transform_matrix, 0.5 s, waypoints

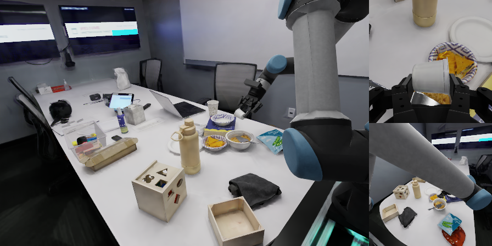R 538 -261 199, 19 66 -73, 98 -20 7, 44. Camera 28 535 589, 71 -56 -42, -65 -76 -9
matrix: 0.099 0.977 0.190 0.538 0.728 -0.201 0.655 -0.261 0.678 0.073 -0.731 0.199; gripper: 0.044

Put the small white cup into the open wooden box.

matrix: -0.531 0.844 -0.078 0.499 0.733 0.504 0.457 -0.020 0.425 0.186 -0.886 0.164; gripper: 0.027
